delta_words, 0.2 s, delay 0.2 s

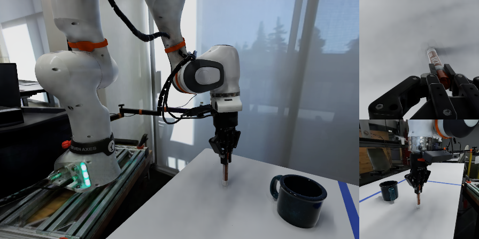R 151 305 545, 7 99 -8, 76 0 65, 18. Camera 399, 0 30 96, 100 0 0

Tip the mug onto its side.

R right 3 down 7 near 1 tipaway 0 open 32
